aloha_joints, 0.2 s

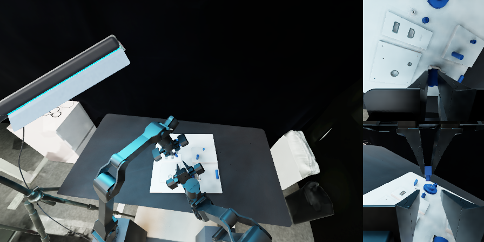R joints 42 82 15 57 19 -16, 307 -46 125, 91 39 -16, 42 -84 33, 29. L joints -31 115 106 -67 13 -59, 358 -11 141, 9 -32 -94, 43 -84 33, 9. Camera -44 -67 861, 66 4 -75, 7 -100 1
[-0.535, 2.006, 1.855, -1.168, 0.234, -1.028, 0.11, 0.732, 1.438, 0.268, 0.994, 0.324, -0.281, 0.34]

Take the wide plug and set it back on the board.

[-0.535, 2.006, 1.855, -1.168, 0.234, -1.028, 0.00, 0.738, 1.457, 0.275, 1.012, 0.326, -0.285, 0.34]
